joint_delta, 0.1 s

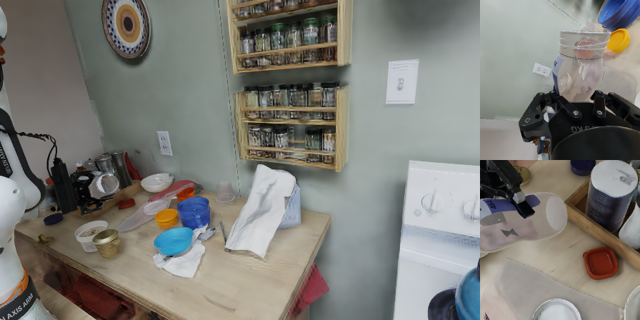R joints 18 8 38 -161 -116 103 52, 402 229 147, 97 -10 -21, -23 -38 -89, 72. Camera -97 -643 516, 80 50 -34, 50 -86 -10

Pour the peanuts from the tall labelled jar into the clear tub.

R494519480522474514347478
